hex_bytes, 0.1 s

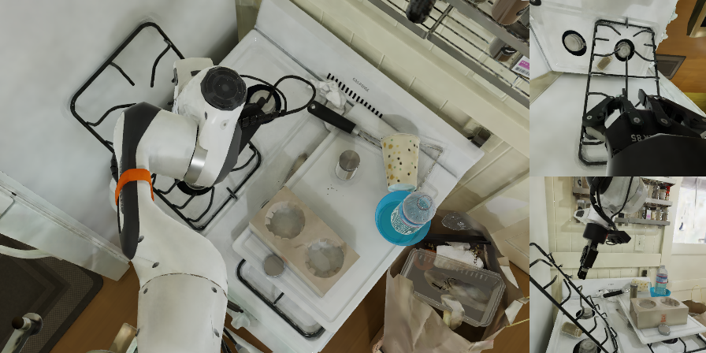R -165 1228 400, -31 94 13, -56 -7 -82, 33. Camera 1512, 0 97 24, 100 0 0

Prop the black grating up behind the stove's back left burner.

80B7FC870800800800A0A
